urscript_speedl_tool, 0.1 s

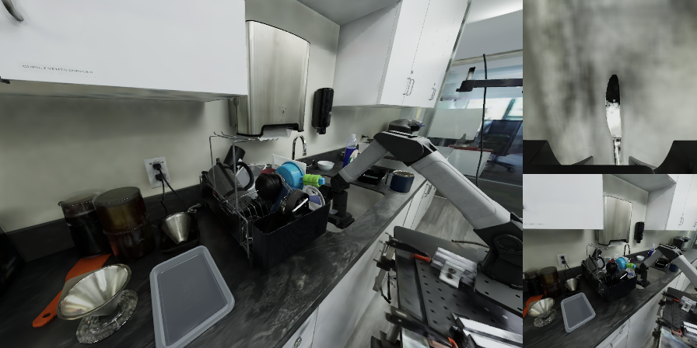R 378 507 632, 6 100 -8, -58 10 81, 42. Camera 410, 0 35 94, 100 1 0

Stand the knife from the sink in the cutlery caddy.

speedl(in_tool([0.000, 0.003, 0.027, -0.02, -0.03, -0.06]), a=5)
rq_move(106)
